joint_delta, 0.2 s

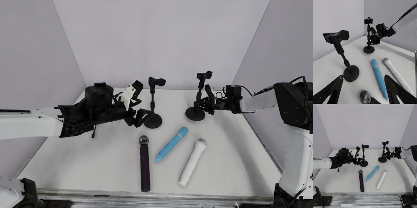R joints 4 122 69 20 -66 -27, 462 -211 119, 27 94 -22, -95 29 7, 17. L joints -48 82 51 13 4 1, 299 55 236, 59 -74 -33, -79 -62 0, 89. Camera -90 6 592, 76 0 -65, 2 -100 1

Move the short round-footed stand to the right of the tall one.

R514530509509432449483 L500500500500500500499
